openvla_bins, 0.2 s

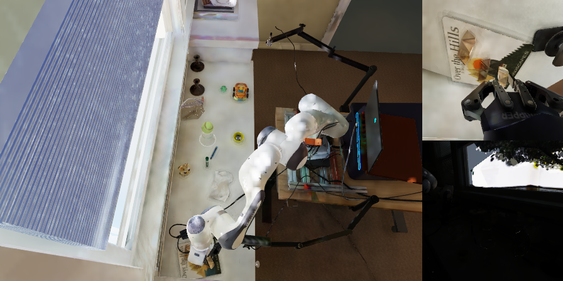R -8 545 1243, 14 68 72, 90 -39 20, 34. Camera 1394, 0 -46 -89

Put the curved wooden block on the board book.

128 107 104 128 128 128 100
